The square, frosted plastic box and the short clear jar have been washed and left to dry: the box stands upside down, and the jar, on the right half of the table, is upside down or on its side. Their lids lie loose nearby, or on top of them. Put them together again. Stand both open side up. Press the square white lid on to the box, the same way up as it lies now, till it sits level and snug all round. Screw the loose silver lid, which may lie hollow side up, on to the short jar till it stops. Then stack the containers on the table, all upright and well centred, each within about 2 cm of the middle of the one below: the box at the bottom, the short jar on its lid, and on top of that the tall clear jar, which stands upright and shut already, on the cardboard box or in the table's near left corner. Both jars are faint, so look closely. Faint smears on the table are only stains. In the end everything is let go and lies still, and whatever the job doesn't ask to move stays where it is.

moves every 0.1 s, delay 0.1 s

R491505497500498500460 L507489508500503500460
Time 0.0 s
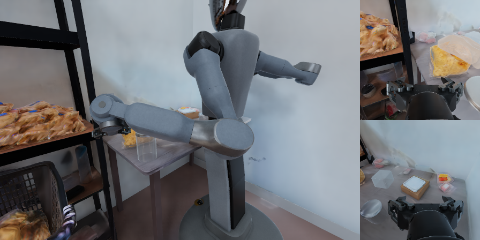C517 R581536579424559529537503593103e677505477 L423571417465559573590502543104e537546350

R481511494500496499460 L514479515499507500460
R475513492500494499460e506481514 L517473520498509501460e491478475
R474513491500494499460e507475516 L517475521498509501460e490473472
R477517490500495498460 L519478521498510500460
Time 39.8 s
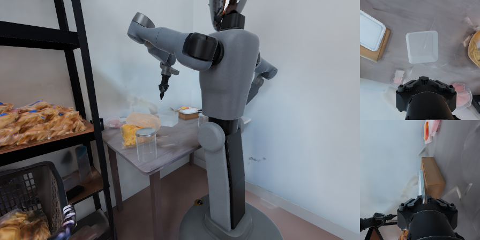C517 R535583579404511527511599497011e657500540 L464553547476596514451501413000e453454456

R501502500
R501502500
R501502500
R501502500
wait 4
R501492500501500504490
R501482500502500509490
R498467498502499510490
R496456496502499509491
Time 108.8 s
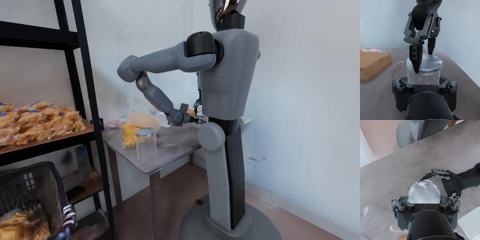C517 R540578527501600504405503469093e581427550 L543589528565533568572500431087e442497443

R501501500500539500490
R501500501501538499490
R500500501502537501490
R500500500500500500490
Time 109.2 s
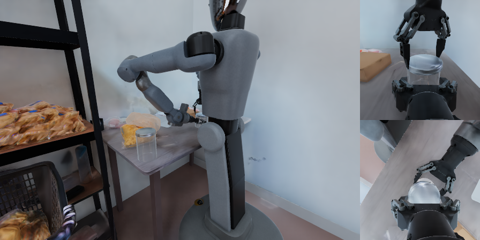C517 R541578527503600504403502525093e589435557 L543589528566533568572500430087e442497443

R500500500500500500490
R501499502501509500490
R501499501500506500490
hold
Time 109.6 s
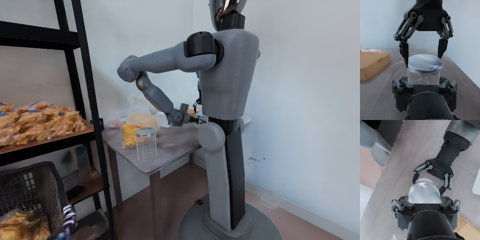C517 R541578526503600504405501531093e591437558 L543589528566533568572500430086e442497443

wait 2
R500500502498501501490
R499501501495500502490
R499503501496505501490e502495497
R500504501498509500490e493494496
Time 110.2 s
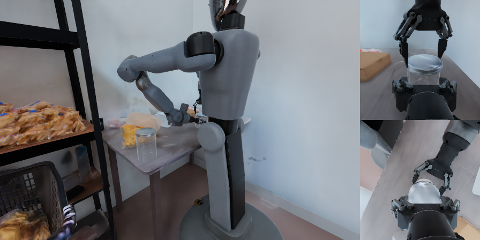C517 R541578526502600500405502532093e593437558 L543589528566533568572500430087e442497443

R500500500500500500490
R500500500500500500490
hold
hold
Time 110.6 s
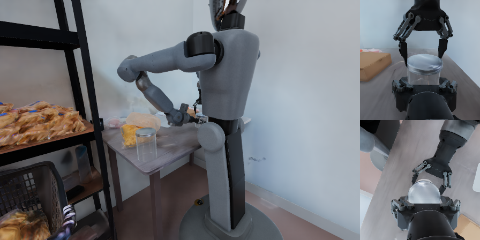C517 R541579527502600499407502536094e591435557 L543589528565533568572500431087e442497443

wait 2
R500499499
R500498499
R500497499e491487491
R500496499e488482488
R500500500
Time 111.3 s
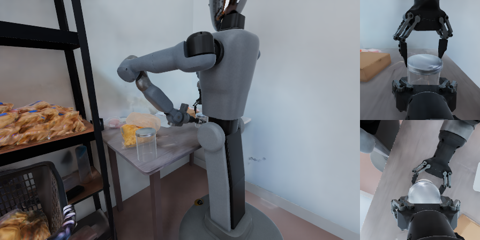C517 R541578527502600499407502537094e590433556 L543588528566533568572500430087e442497443

R500500500
hold
hold
hold
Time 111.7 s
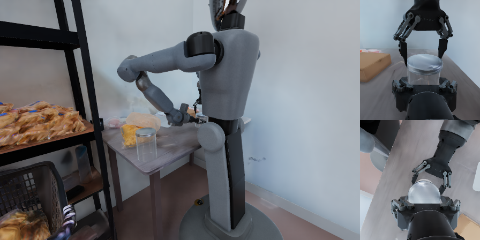C517 R541578527502600499407502537094e588431554 L543588528566533568572500430087e442497443

L500501500500500500518
L500501500500500500518
L500500499500500500515
L502498499500501500505
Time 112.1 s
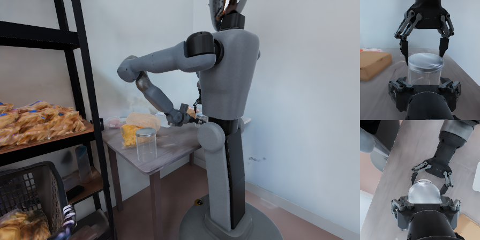C517 R541578527502600499407502537094e588431554 L542589528565533568572500431101e442497443

L502498499
hold
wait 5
L490495490
L480490480
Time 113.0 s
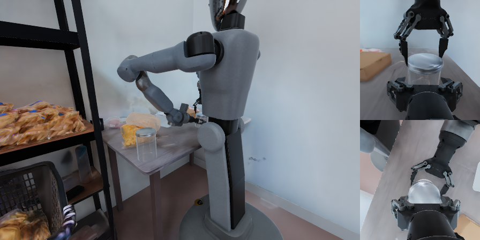C517 R541578527502600499407502537094e588431554 L542588527566533568572500430103e442497442

Re489491492 L483493484
Re486488490 L487490484
R501500502 L484484479500500500500
L477483476
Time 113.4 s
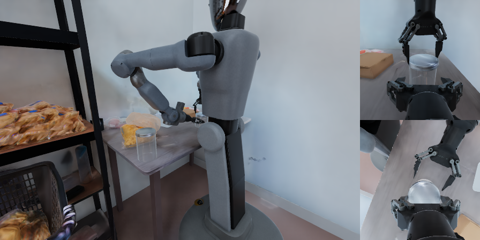C517 R541578527502600499407502536094e585428552 L534584519565534568572500431103e437491433

Re488491491 L488487483499499500500e492490471
R499493500e491484486 L489484484498499501500e493488468
R498485502 L489477481498499501500
R497482501 L486473478498498501500
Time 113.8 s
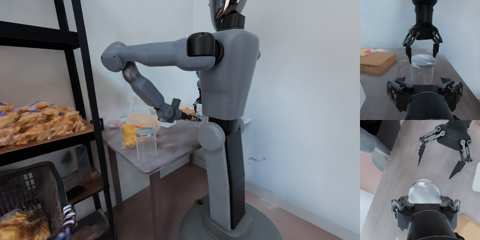C517 R541576527502600499407502537094e584425549 L528578513564536568573500432103e434484422

R498488500 L492483484
R490479501 L486480476498499501500
R484467501499498500490e507477478 L477473465496498503500
R474469506501497502490e501479479 L475474465497497503500e508473430
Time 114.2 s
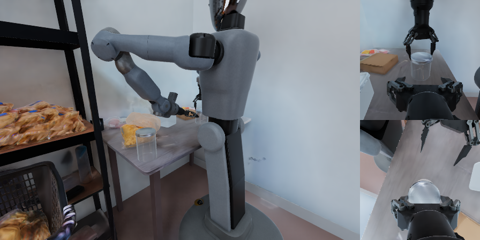C517 R540569526504600498407504536094e588421546 L522570503562540568574499433103e434475407

R474478507501497502490 L483480470498498502500e511485437
R476483505500496501490 L482486472497498502500
R482488504 L488489482
R481488504501498501490 L487490482498498502500
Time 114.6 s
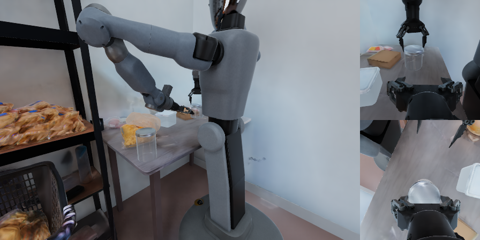C517 R532560528502600499405503531094e588415540 L514562491559544568576499435103e439467382

R480485503500497500490 L483490475497498502500
R474482505500496501490 L480487473498498502500
R481488504e496499498 L486491483e527515448
R480489504500498501490e494500500 L486491483499498502500e539538439
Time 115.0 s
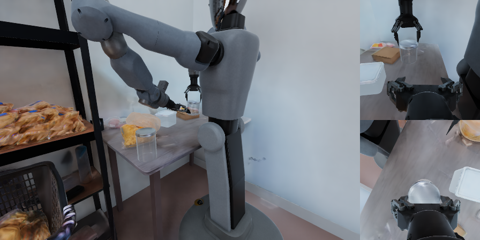C517 R525554529503600499404503527094e585414538 L508559481556548567577498437103e450469360

R478489503500497500490 L482491476497498502500
R473487504500496501490 L477486477499495501500e507420514
R480491503500497501490 L481487487500496501500e468360555
R479493503500497501490 L486493475497499502500e455321574
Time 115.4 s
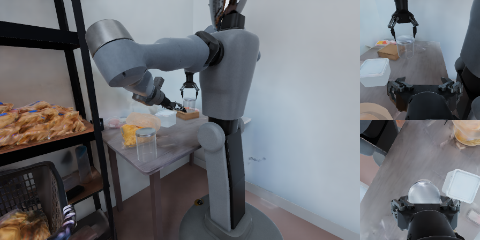C517 R517550531503600500403503523094e583414538 L501556474552552568579499439103e471492336

R476493502500496500490 L485493467496499501500e462315582
R471491504500496501490e485505503 L480492461495499502500e470311588
R479494503e491506505 L483494465495500502500e468320591
R478497502499498501490 L481496466495499503500e467323599
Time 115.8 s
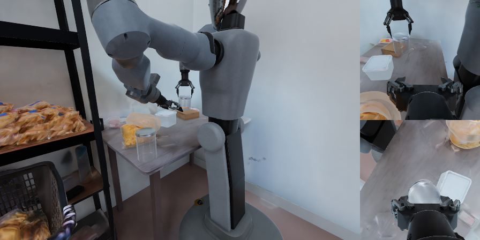C517 R508546533502600500402502519094e577415538 L495552463550556567580499441103e477477332

R475497502499497500490 L480497469496498502500e467328604
R470496503500496500490 L478497470497497502500e466330608
R478497502500497501490e487508505 L483498480498498502500e457335611
R477499502500497501490e488511508 L483498479498498502500e454334614
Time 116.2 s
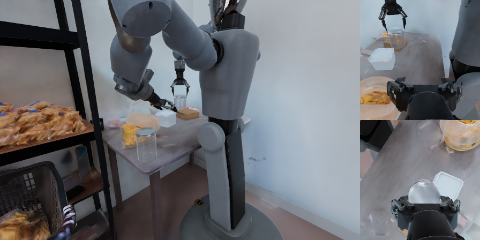C517 R500545534503600500401503515094e572417539 L488551453547559565582499442103e486470328

R474500501499497500490 L481498473497498502500e456331614
R469499502499496501490 L476498469496497503500e458330613
R477499501e487510505 L483499479497498502500e450336613
R478500502500498501490e487513507 L483500479498498502500e448337612
